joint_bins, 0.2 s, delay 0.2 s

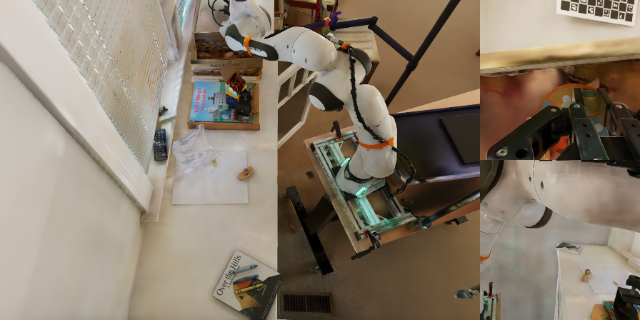R joints -31 31 -38 -82 13 119 -137, 338 -659 51, -6 -24 -97, -93 36 -4, 19. Camera 657 392 1080, -13 -44 -89, -96 29 0

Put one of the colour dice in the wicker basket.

126 128 131 129 126 128 129 2
